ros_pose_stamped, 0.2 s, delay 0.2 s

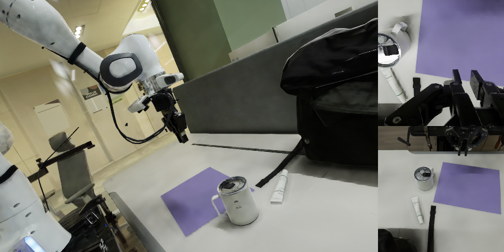R 474 -90 241, 4 -2 -100, 4 100 -2, 21. Camera 179 -702 403, 47 86 -19, 77 -51 -39
pose: {position: {x: 0.4745, y: -0.0896, z: 0.2410}, orientation: {x: 0.021, y: 1.000, z: -0.009, w: 0.020}}
gripper: {position: 0.0205}

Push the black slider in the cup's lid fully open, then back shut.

pose: {position: {x: 0.4844, y: -0.1517, z: 0.2100}, orientation: {x: 0.000, y: 1.000, z: -0.022, w: 0.015}}
gripper: {position: 0.0202}
